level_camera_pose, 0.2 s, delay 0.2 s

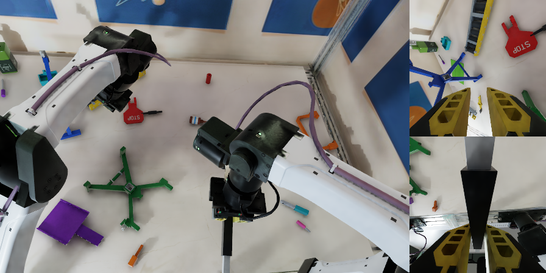R 115 549 157, -3 98 -18, 100 2 -6, 18. L -201 561 450, -46 84 27, 79 53 -30, 24. Camera 699, 10 84 54, 99 -12 0
R529637289497598482600502494018 L450640363454584527579553470024

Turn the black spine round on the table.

R531633288510599487583499556004 L459651367476593528597526497024
